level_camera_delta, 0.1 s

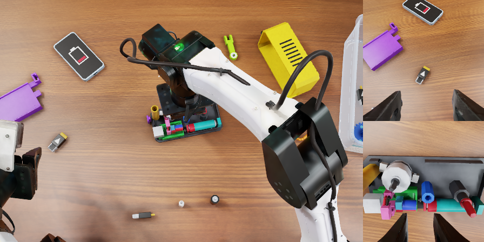R 17 828 296, 0 100 -1, 97 0 23, 22. L -275 721 177, 9 70 70, 99 -1 -12, 44. Camera 906, 1 95 31, 100 -1 0

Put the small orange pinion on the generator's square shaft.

R527488521502489500505 L500500500500500500499
